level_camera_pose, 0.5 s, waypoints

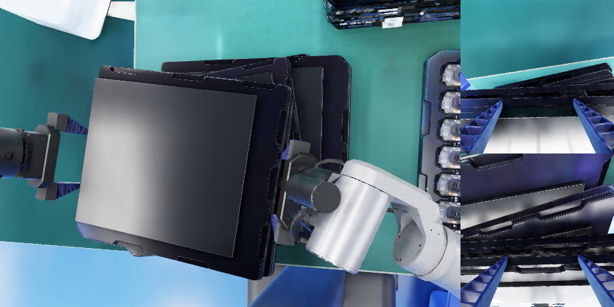R -166 790 -38, -43 90 6, -16 -1 -99, 103. L -577 785 15, 24 97 -4, 16 0 99, 103. Camera 924, -31 95 3, 95 31 0
R459698240457590506484499401103 L356696254524597496516500599103

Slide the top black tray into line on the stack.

R459696242455589506487500401103 L359696251525597497514500599103
